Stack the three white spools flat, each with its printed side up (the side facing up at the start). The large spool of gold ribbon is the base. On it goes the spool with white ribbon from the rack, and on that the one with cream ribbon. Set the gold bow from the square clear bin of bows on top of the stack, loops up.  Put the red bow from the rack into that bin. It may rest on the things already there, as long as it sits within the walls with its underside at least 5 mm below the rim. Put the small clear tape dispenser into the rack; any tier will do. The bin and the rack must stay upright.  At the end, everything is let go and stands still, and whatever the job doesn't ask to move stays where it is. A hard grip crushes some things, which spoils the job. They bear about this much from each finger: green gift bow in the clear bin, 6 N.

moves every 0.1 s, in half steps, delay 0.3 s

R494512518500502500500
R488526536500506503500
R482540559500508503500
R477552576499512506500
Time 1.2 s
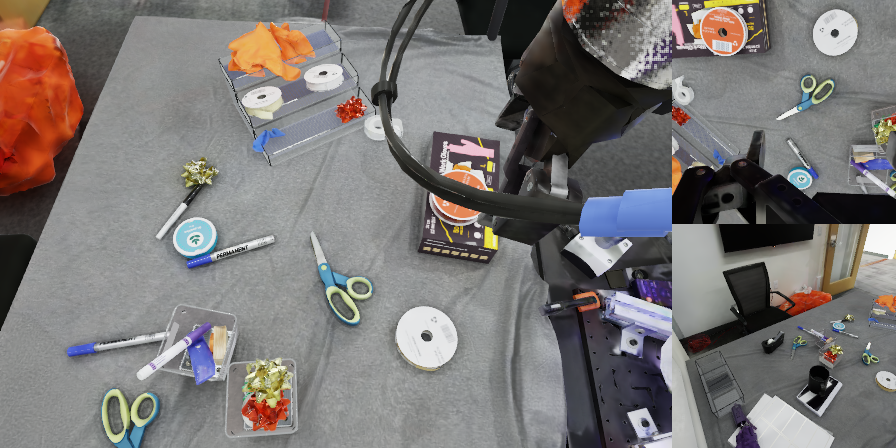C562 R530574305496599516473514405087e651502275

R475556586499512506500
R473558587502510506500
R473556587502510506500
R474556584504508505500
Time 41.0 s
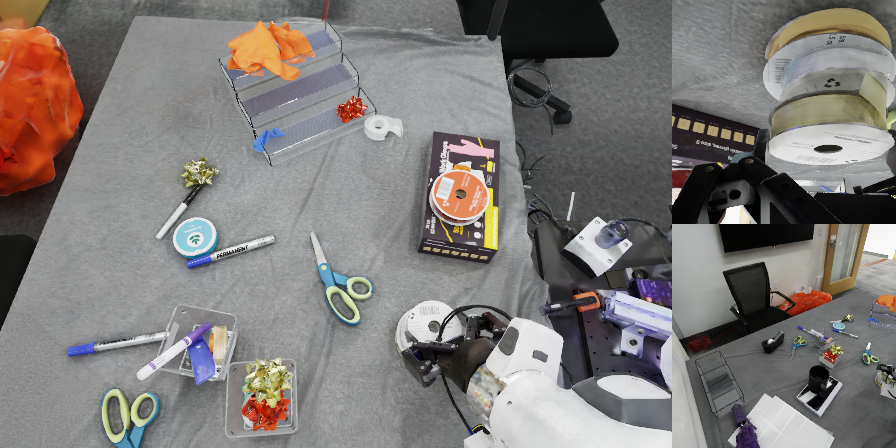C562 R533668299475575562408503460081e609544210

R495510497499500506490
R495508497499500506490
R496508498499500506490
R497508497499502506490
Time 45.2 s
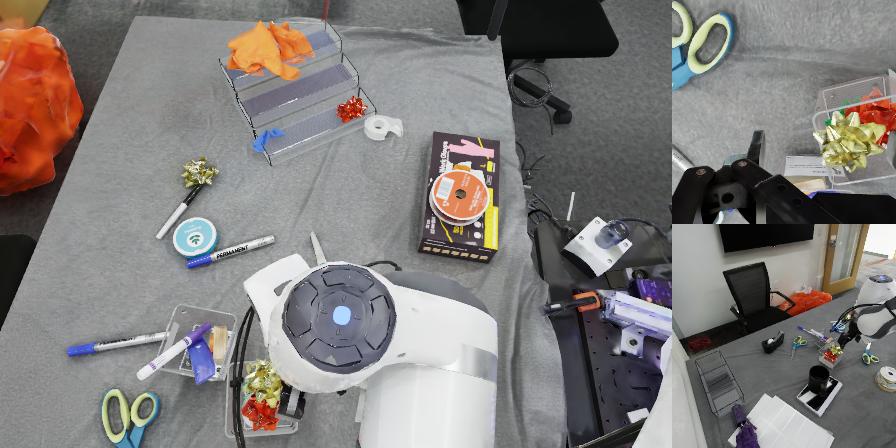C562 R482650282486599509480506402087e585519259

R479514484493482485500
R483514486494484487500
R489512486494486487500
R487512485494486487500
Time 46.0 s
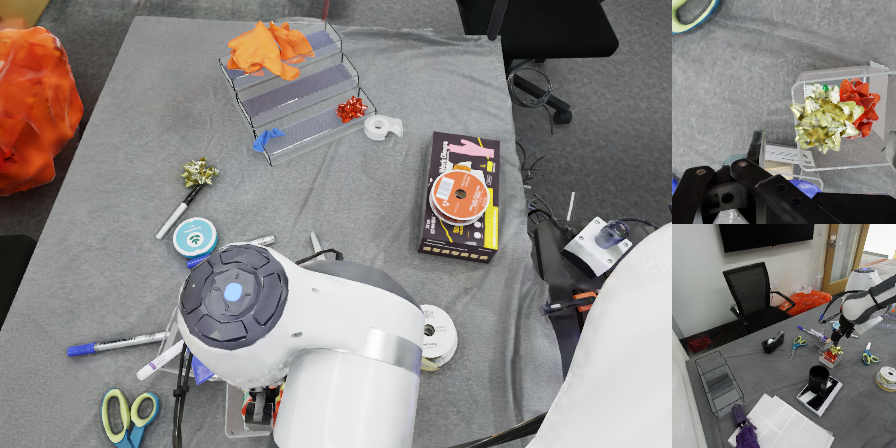C562 R474651278495600503496503400087e578524261

R500510490495492491500
R505510491496494493500
R508510488496494493500
R510510490496496493500
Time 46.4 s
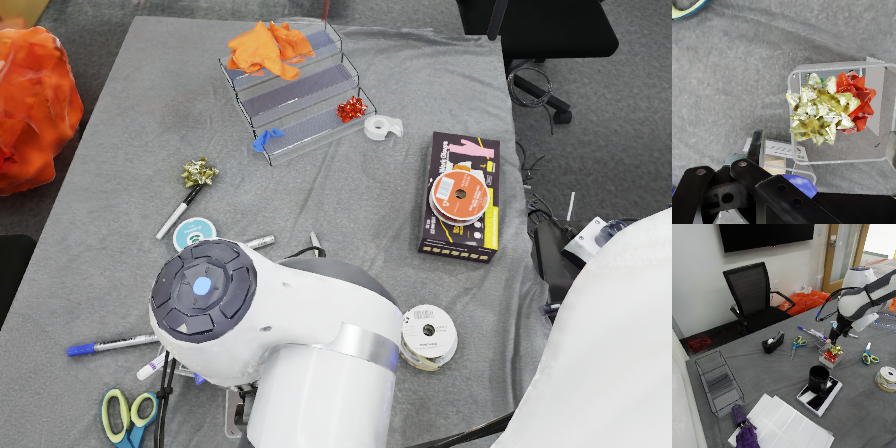C562 R472651278497600502500502400087e576525262

R510510490496496493500
R508508494498496494500
R505504496
hold
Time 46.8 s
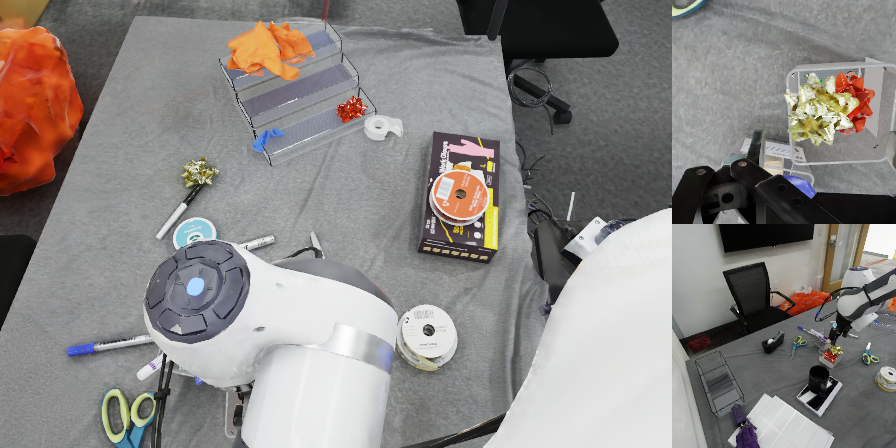C562 R473651277498600501501501400087e576526262

hold
hold
hold
hold
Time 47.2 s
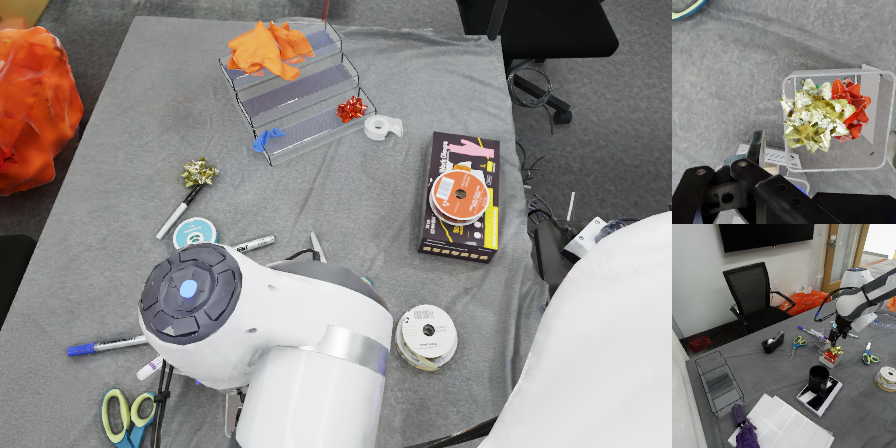C562 R473652277500600500503500400087e575527261

R500510500
R499520498
R497530500
R496534501
R493534501
R491532502
R488528502
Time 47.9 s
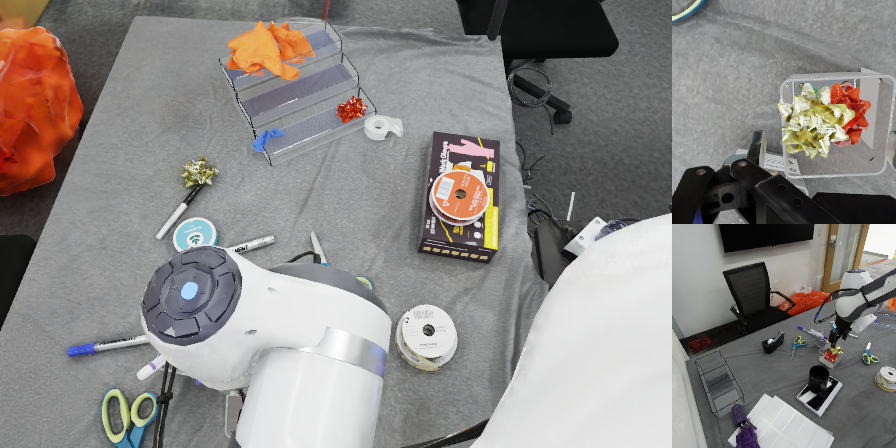C562 R474655276502600499502499400087e574528261

R488524505
R488520505
R488518505502500506500
R488516505502500506500
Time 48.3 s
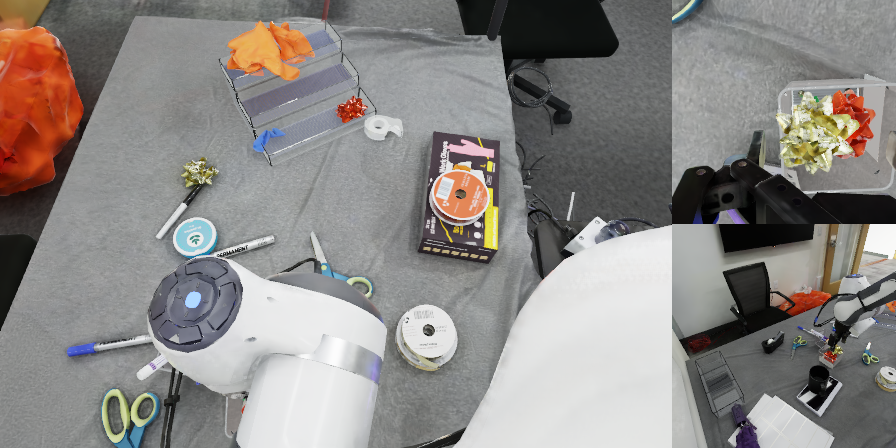C562 R474659276503600499502499400087e572530261

R490514503502500506500
R490512503
R490508503
R490506503502500506460
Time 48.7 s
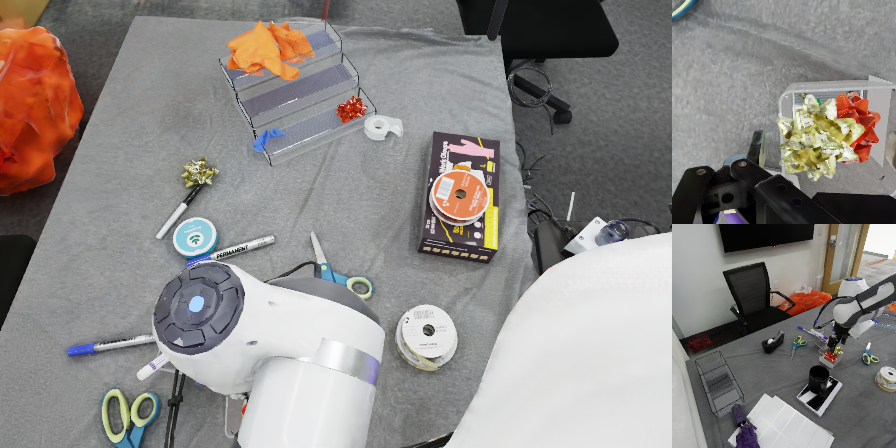C562 R474661276503600499502499400087e571531261

R490504503502500506460
R490504503502500506460
R491504502501500504460
R496502501500500503460
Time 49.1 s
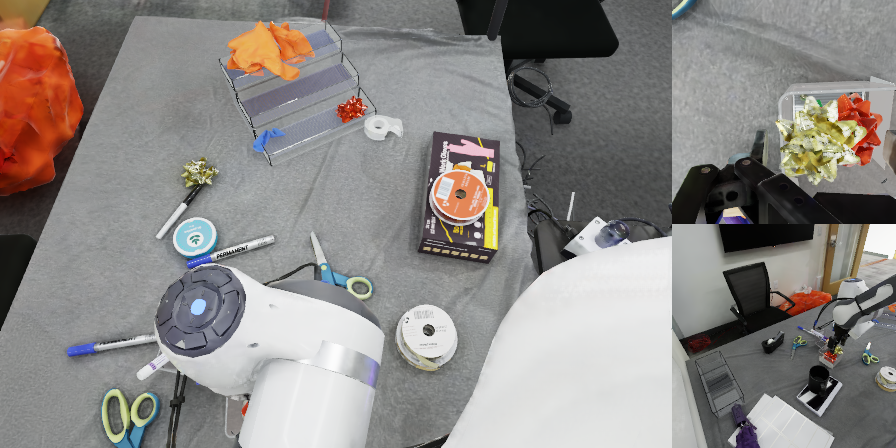C562 R474662276502600500502500400073e571532261

R498502501498500501460
R501500502500500500460
R503500500500500500467
R502498499500500500476
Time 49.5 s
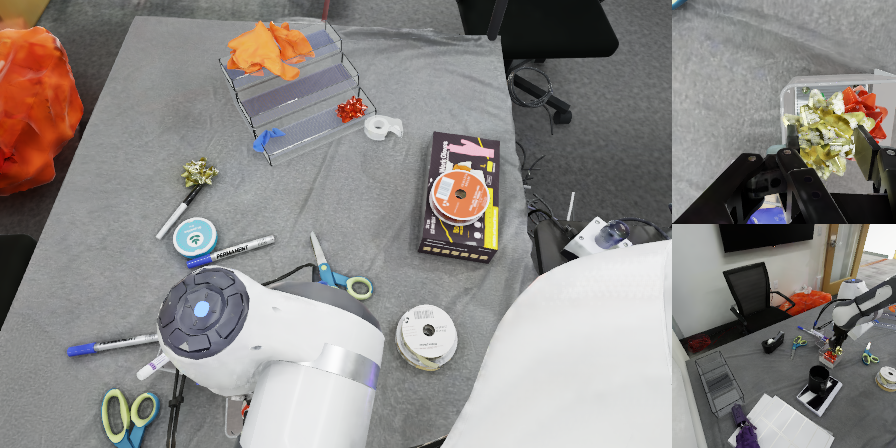C562 R472663276500600500502500400033e571532261

R502498499500500500477
R503498500500500500477
R503498500500500500477
hold
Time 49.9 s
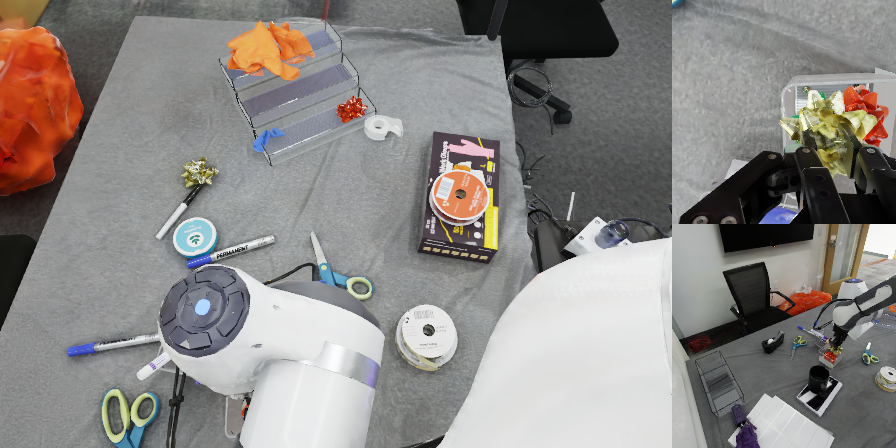C562 R472663276500600500502500400022e571532261

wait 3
R503480500
R503462500
R510446502
R517434504502502499490
R547436513502510496490
R575442518502518493490
R597452523502524493490
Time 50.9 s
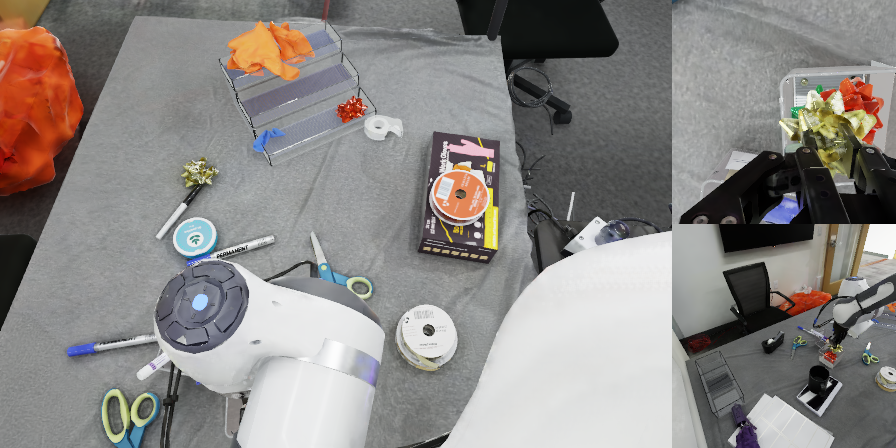C562 R471658276498600499502499400022e573530261

R607456526502526493490
R613460526503528495490
R610462526503528497490e581430529
R610466526504528499490e582432533
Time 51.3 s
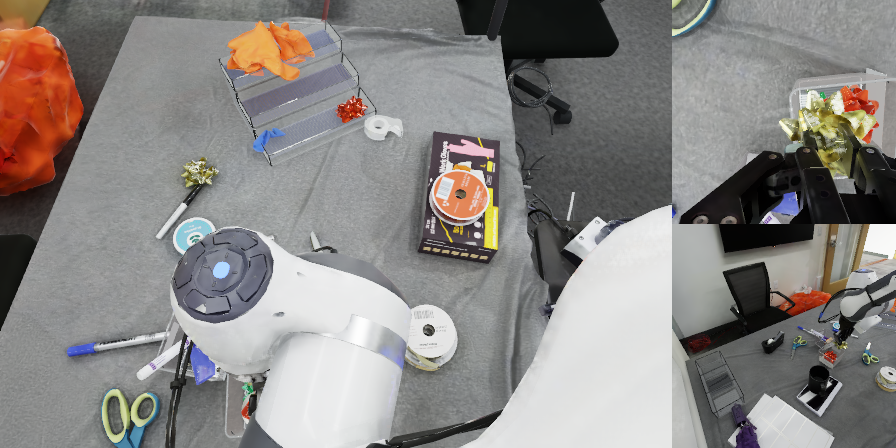C562 R477653279498600498495498400022e578524262

R609468524504528499490
R607474526502530499490
R606478524502530499490
R606486524503530500490
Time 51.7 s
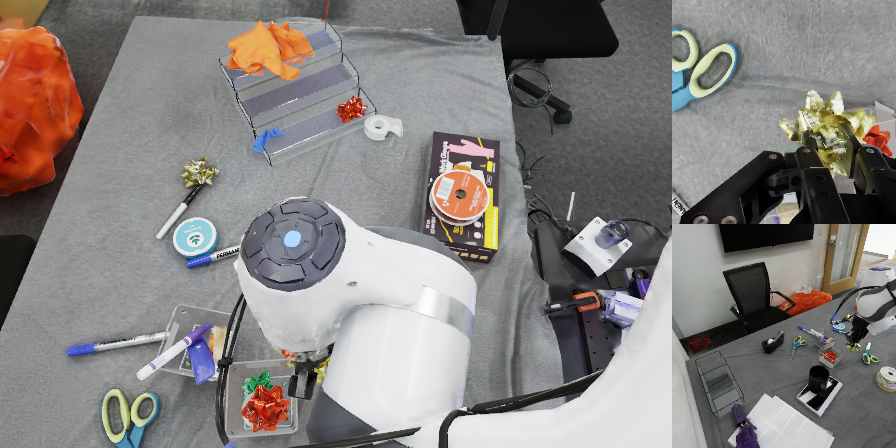C562 R492649284500600499481499402022e587515266

R604490525503528500490
R602496522501528502490
R600500521500528500490
R598506520500530500490
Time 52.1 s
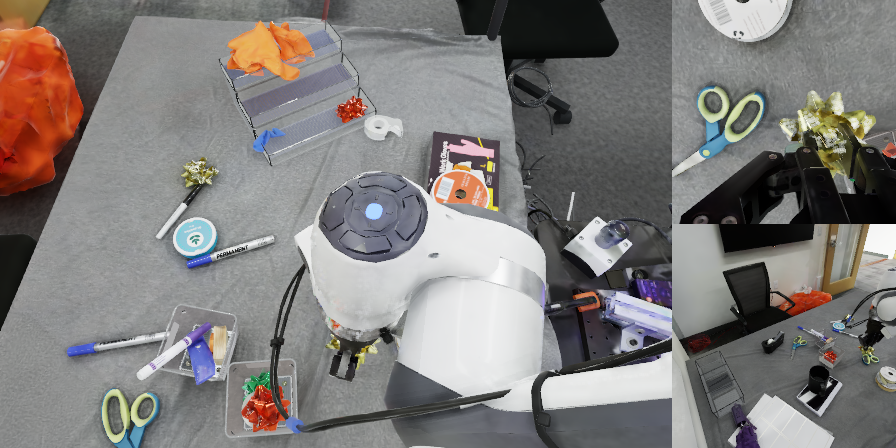C562 R506648289501600500467500405022e596509270

R592508520501528502490
R567504512500522503490
R557504510500518503490
R548502507500518503490
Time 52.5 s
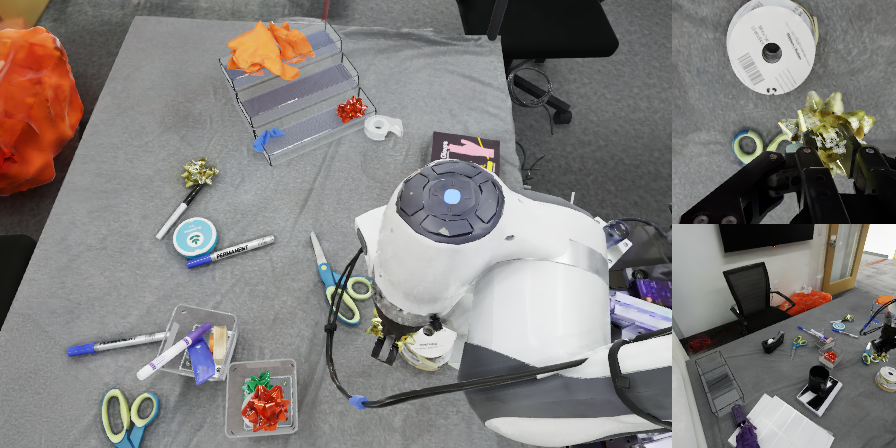C562 R520650293501600500455501411021e603506274

R545504510501516502490
R539502509500516500490
R528500505500512500490
R519498505501510502490
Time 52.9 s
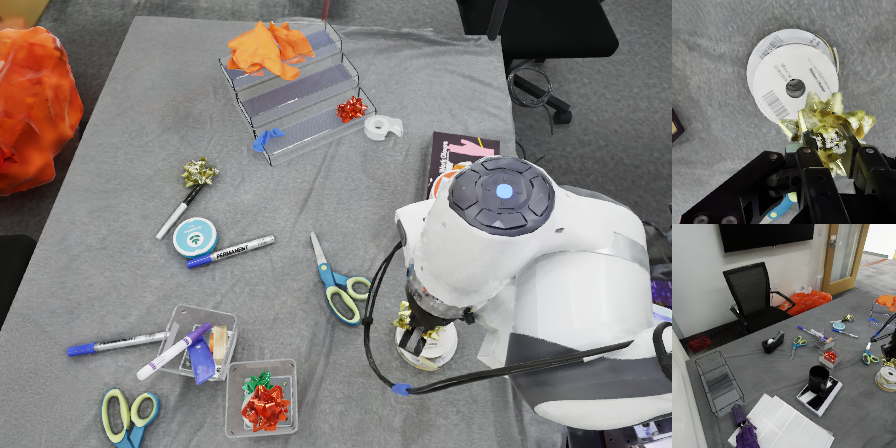C562 R528653295500600500449500414021e607504278

R517496504501510502490
R518498506501510502490
R519498507501510502490
R519498507501508502490
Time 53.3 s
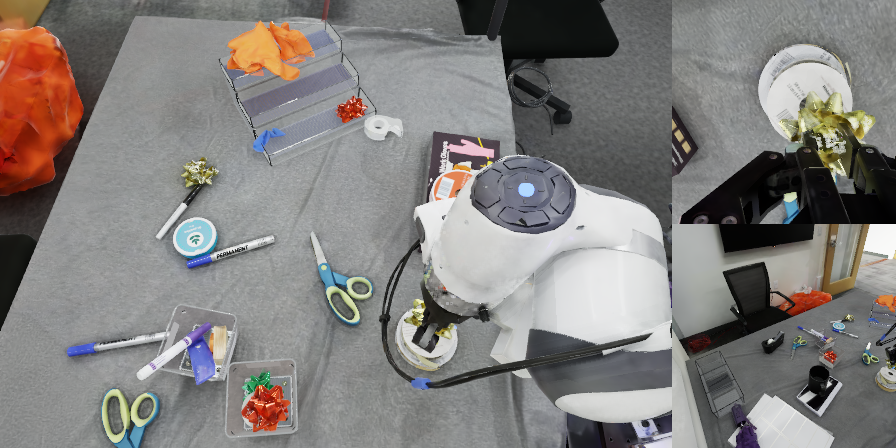C562 R532654296501600500445500416021e608504279

R516496507501508502490
R512494505500508500490
R507492505500506500490
R501492504
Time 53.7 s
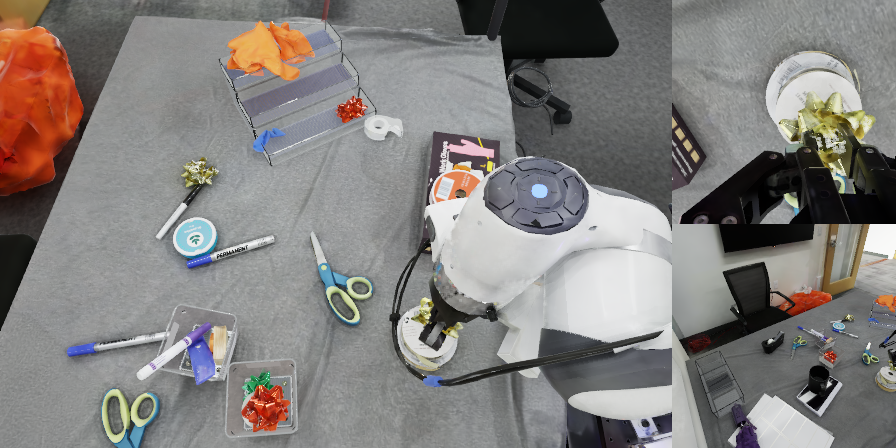C562 R534655296500600500443500418021e609503280

R501492504
R501492504
R501492504
R501494502
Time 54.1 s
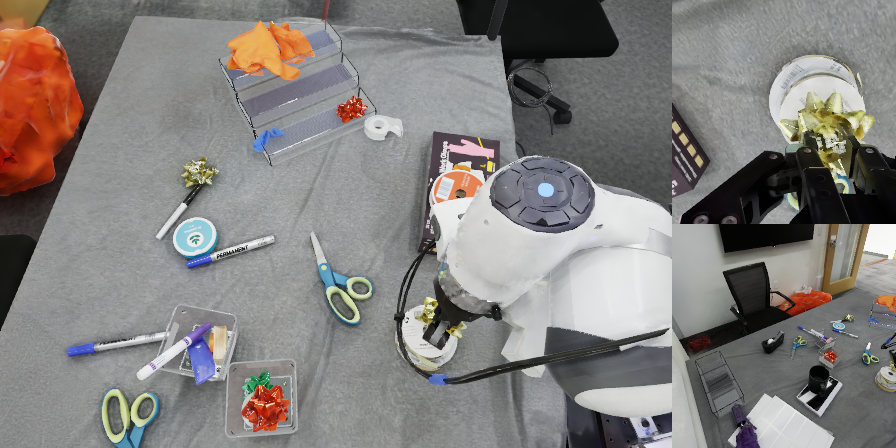C562 R535655296500600500443500418021e610503280

R502496499
R502498496
hold
hold
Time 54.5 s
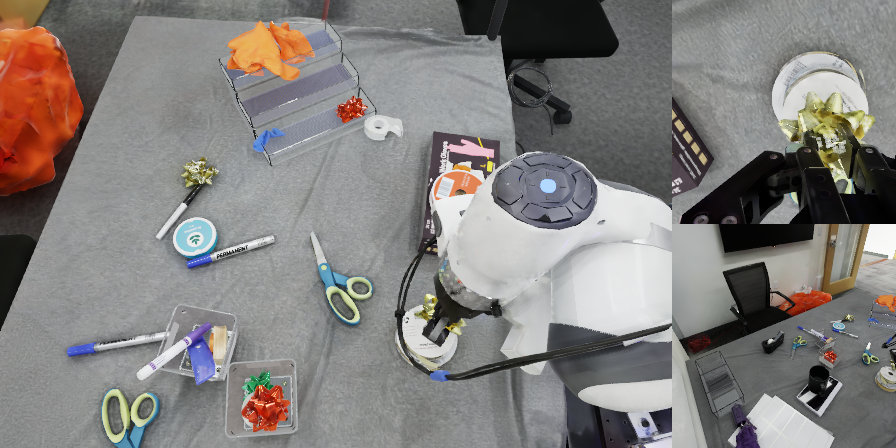C562 R535654297500600500441500419021e611503281

hold
hold
hold
R498512501
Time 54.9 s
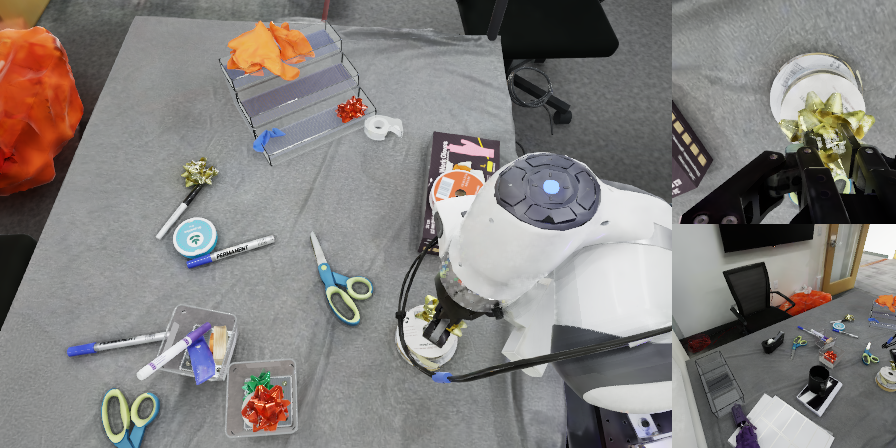C562 R535654297500600500441500419021e611503281

R497522503
R495530504
R493538504
R491538505
R486538509
R485532513505498503490
R483530517505498503490
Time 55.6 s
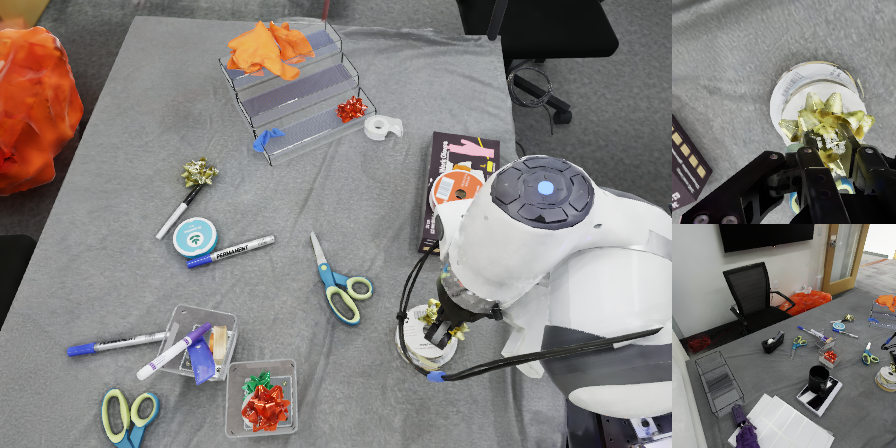C562 R537657296501600498440499420021e608504279

R483524517504498505490
R483520517
R484516516
R484512516
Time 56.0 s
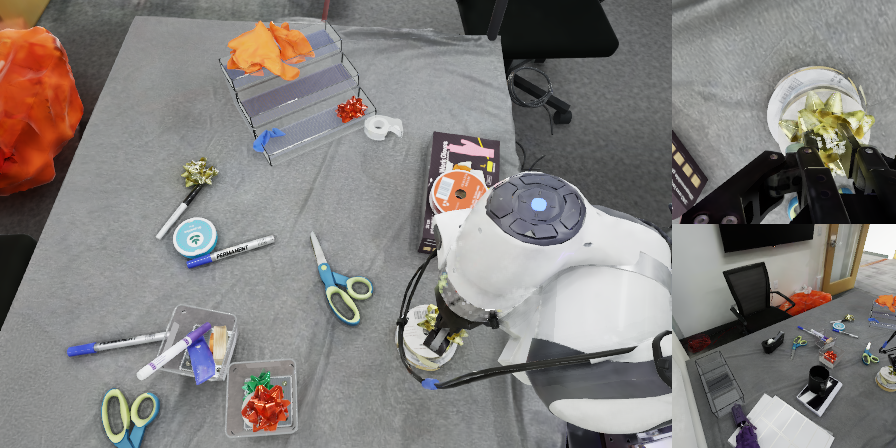C562 R537660295502600499440500420021e605505276

R486510514
R486510514
R486510514503498503525
R487510513504498502525
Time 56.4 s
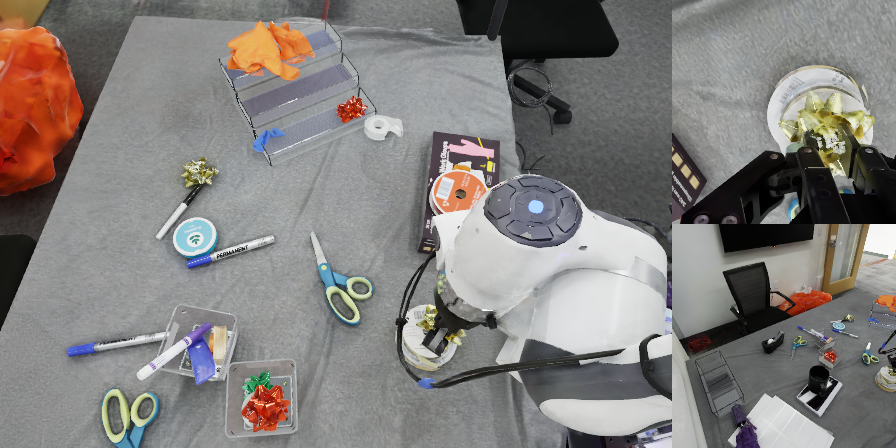C562 R536661295501600499440500420020e603506275

R492508509503498500525
R495504504503498500516
R498502501500500500507
hold
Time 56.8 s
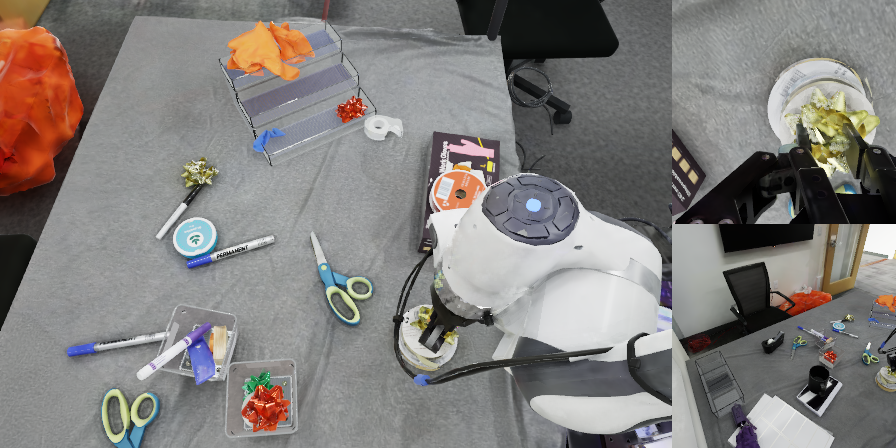C562 R535662297500600500441500420039e602506275

hold
hold
R500496497
R500496497
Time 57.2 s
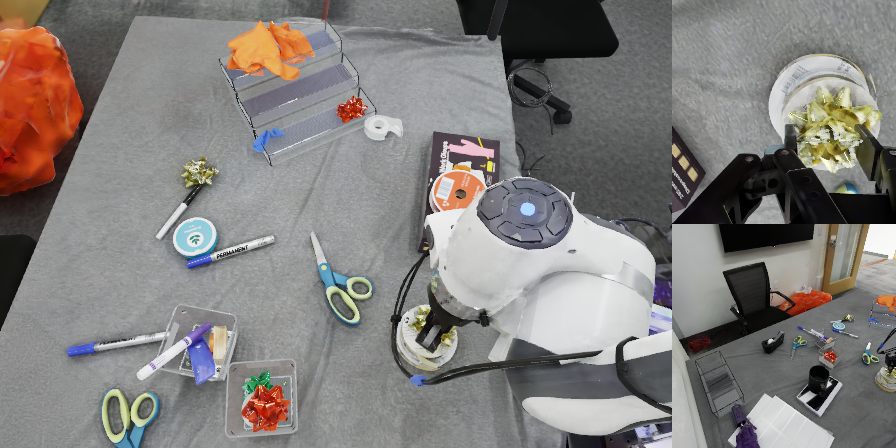C562 R535662297500600500441500419045e601507274

R500496497
R502496496
R503486497
R503474497
R501456502
R504442502
R501450523499506498500
R497464544497508500500
R492480566499510498525
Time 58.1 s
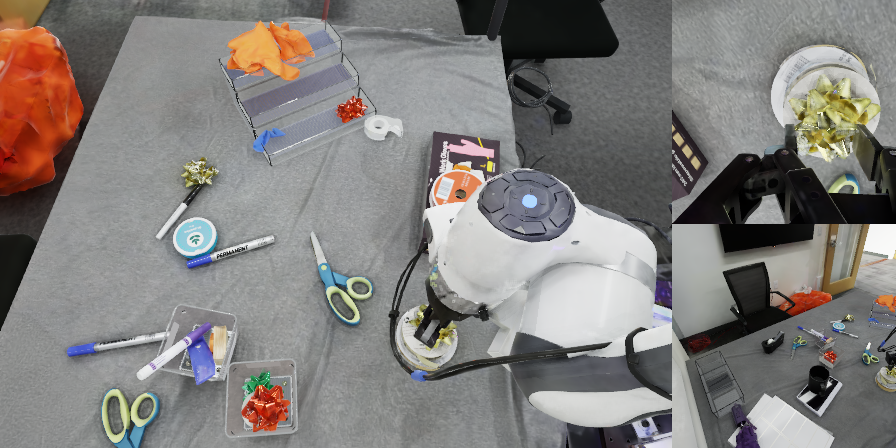C562 R533659299499600502442501419045e603505276

R488492583500510497525
R484498591503510497522
R481504596503510497512
R480506598505510496500
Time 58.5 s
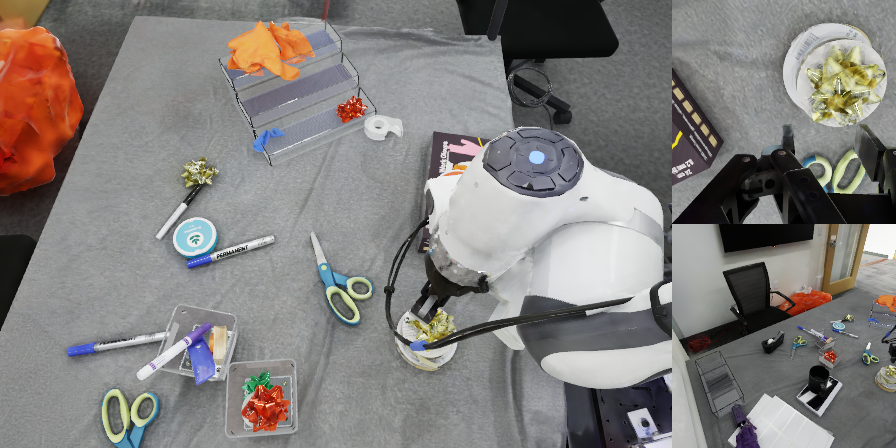C562 R532654306497600501438499421053e607504280

R478508599503508495500
R477510597503508495500
R474510594503508495500
R474512594503508495500
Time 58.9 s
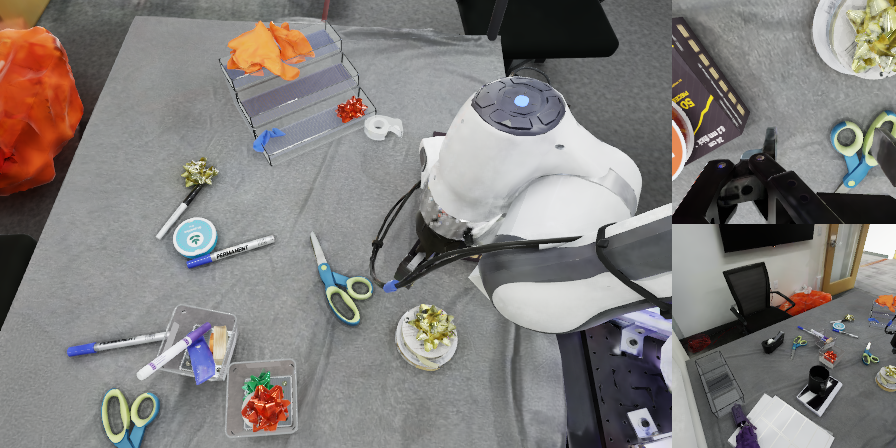C562 R528653321495600502433498425071e603506281

R473512593503508495500
R473514593502508496500
R472514591502508496500
R472514591502508496500
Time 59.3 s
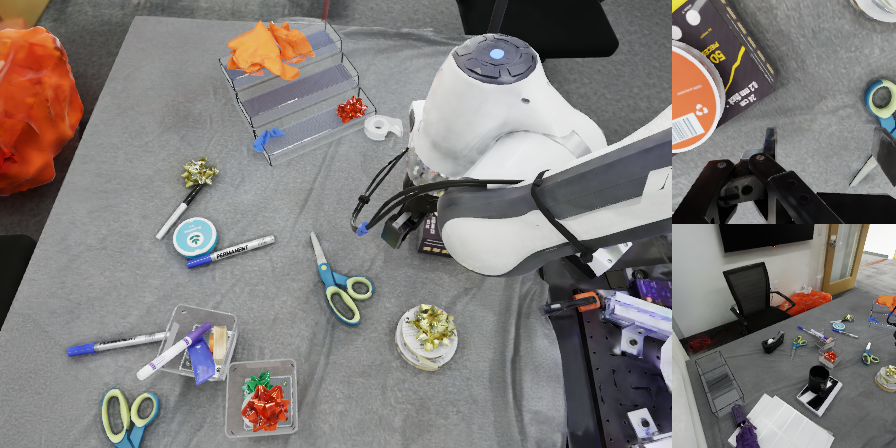C562 R525652336495600504430499429071e596509281

R470514592502508496500
R469518591502508496500e443542532
R469520591502508496500e444544536
R470524592500510497500
